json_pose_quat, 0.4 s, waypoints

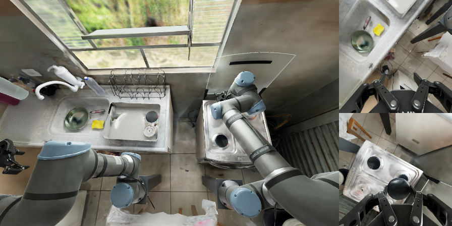R 521 -289 242, -1 0 -100, 88 47 -1, 69. L 149 829 383, -1 0 -100, -77 -64 0, 88. Camera 145 -1 1083, 37 9 -93, 3 -100 -8
{"right": {"position": [0.521, -0.289, 0.242], "rotation": [0.001, -0.513, -0.858, 0.003], "gripper": 0.069}, "left": {"position": [0.149, 0.829, 0.383], "rotation": [0.001, 0.906, -0.423, -0.003], "gripper": 0.088}}

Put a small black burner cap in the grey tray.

{"right": {"position": [0.518, -0.275, 0.254], "rotation": [0.001, -0.500, -0.866, 0.002], "gripper": 0.030}, "left": {"position": [0.148, 0.829, 0.383], "rotation": [0.000, 0.906, -0.424, -0.004]}}
